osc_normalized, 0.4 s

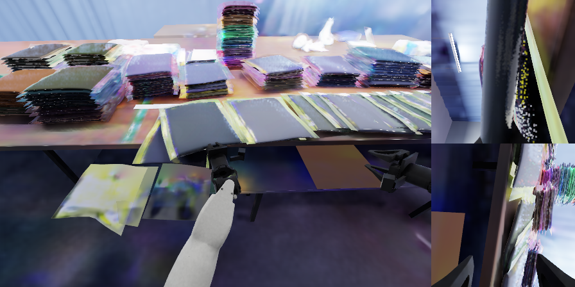R 551 -459 67, 85 40 -34, 31 15 94, 54. L 666 75 49, 97 22 1, 1 0 -100, 8. Base. Head 0 44. Camera 158 56 513, 73 1 -68, 0 -100 -2

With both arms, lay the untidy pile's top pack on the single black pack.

[0.000, 0.000, 0.000, 0.000, 0.000, 0.000, -0.20, -0.116, 0.297, 0.293, -0.014, -0.037, -0.237, 0.99, 0.000, 0.000, -0.001, 0.000, 0.000]
